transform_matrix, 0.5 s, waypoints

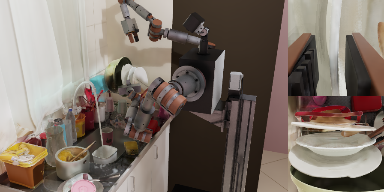R 498 -353 559, -35 5 -93, 1 100 5, 72. L 491 -222 271, 47 -87 -13, -87 -48 10, 14. Camera -372 1655 953, 35 -87 -34, -93 -37 0
right matrix: -0.936 0.011 -0.353 0.498 -0.006 0.999 0.046 -0.353 0.353 0.045 -0.935 0.559; gripper: 0.072
left matrix: 0.148 -0.871 0.468 0.491 -0.066 -0.481 -0.874 -0.222 0.987 0.099 -0.129 0.271; gripper: 0.014

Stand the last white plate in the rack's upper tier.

left matrix: 0.143 -0.872 0.468 0.489 -0.068 -0.480 -0.874 -0.216 0.987 0.094 -0.128 0.270; gripper: 0.017
